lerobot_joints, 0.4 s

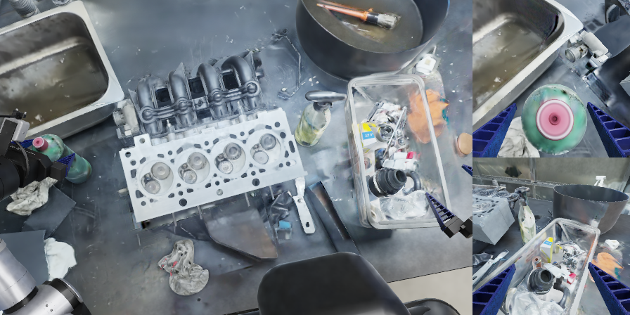R joints 74 -52 -52 -126 12 -41 -10, 252 -413 218, 89 37 -26, 40 -92 4, 103. L joints -42 56 23 -70 67 93 131, 517 431 171, 59 -35 -73, -52 -86 0, 101. Camera 140 71 1034, 30 -6 -95, -20 -98 0
{"right_j1.pos": 74.0, "right_j2.pos": -51.7, "right_j3.pos": -52.3, "right_j4.pos": -125.6, "right_j5.pos": 11.5, "right_j6.pos": -40.8, "right_j7.pos": -10.1, "right_grip.pos": 100, "left_j1.pos": -41.5, "left_j2.pos": 56.4, "left_j3.pos": 22.8, "left_j4.pos": -70.0, "left_j5.pos": 66.6, "left_j6.pos": 92.9, "left_j7.pos": 130.5, "left_grip.pos": 98}

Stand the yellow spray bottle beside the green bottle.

{"right_j1.pos": 74.0, "right_j2.pos": -51.7, "right_j3.pos": -52.3, "right_j4.pos": -125.6, "right_j5.pos": 11.5, "right_j6.pos": -40.8, "right_j7.pos": -10.1, "right_grip.pos": 100, "left_j1.pos": -48.7, "left_j2.pos": 54.7, "left_j3.pos": 27.7, "left_j4.pos": -64.3, "left_j5.pos": 69.4, "left_j6.pos": 92.8, "left_j7.pos": 132.3, "left_grip.pos": 99}
